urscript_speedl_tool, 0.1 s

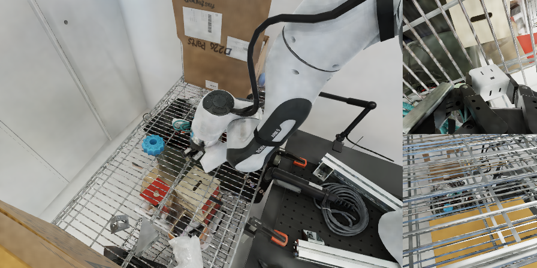R -20 659 429, -16 96 21, -80 0 -60, 47. Camera 679, 0 78 62, 100 0 0

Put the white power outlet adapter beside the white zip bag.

speedl(in_tool([-0.053, -0.004, -0.149, -0.01, 0.00, 0.03]), a=5)
rq_move(236)
